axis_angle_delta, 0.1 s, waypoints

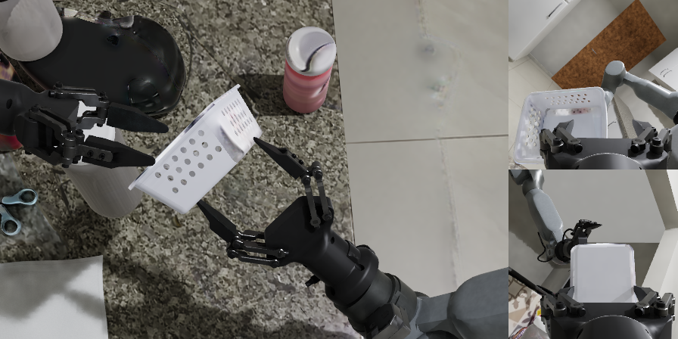R 366 14 328, 53 70 48, 50 -71 49, 89. L 368 76 409, -25 -96 -13, -64 6 76, 88. Camera 113 -1 1072, 32 -2 -95, -5 -100 0

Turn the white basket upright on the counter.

right position: 0.0 0.0 0.0; rotation: -0.67 0.50 0.54 0.4; gripper: 7.4
left position: -0.4 -1.0 0.1; rotation: 0.40 -0.83 0.38 1.1; gripper: 8.9
